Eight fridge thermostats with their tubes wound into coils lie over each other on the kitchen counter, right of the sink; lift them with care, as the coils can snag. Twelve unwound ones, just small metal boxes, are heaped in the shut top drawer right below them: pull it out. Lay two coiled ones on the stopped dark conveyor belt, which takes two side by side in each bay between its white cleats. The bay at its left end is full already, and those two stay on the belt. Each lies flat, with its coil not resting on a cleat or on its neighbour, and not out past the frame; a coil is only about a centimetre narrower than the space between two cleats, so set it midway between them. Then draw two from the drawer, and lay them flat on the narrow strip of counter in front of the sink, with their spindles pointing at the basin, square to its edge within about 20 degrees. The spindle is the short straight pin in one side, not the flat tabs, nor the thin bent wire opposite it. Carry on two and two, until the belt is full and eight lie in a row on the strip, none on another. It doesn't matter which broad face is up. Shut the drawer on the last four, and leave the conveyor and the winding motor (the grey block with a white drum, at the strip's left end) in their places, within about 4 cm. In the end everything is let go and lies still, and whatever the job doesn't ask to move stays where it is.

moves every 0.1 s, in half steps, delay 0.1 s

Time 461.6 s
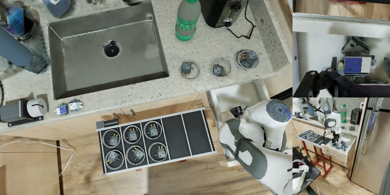C575 R587740278499600498473501596078e568592198

R504502502
hold
hold
hold
R500498496
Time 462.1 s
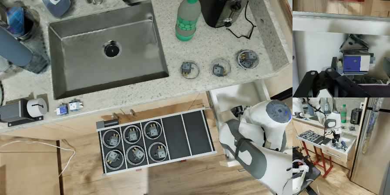C575 R588740278499600499475500597078e567593198

R500498496
R501498494
R500498496
R502498496
hold
R501496498
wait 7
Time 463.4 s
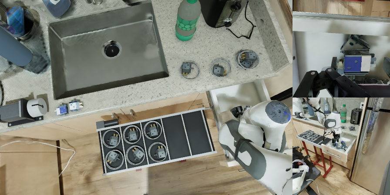C575 R588740278500600499475501597078e567592198

hold
hold
hold
hold
R500500500500500500460
R500500500500500500460
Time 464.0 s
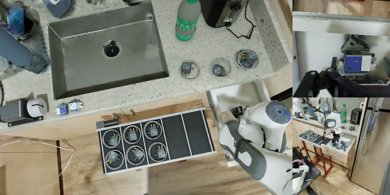C575 R588740278500600499474501597077e567592198

R500500500500500500460
R500500500500500500460
R500500500500500500460
R500500500500500500460
R500482500500500500460
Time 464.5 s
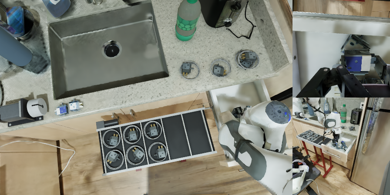C575 R588740278500600499474501597051e567592197

R500466500500500500460
R500436500
R499414497
R471406496497494501490
R444408497497486501490
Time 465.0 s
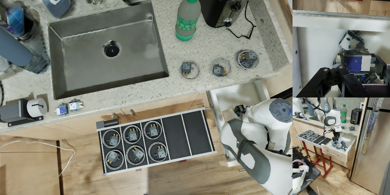C575 R588731279500600501474499596051e565588194

R395422499497472501490
R357436502497462501490
R332444504497454501490
R325448505496450500490
R329448505496448500490
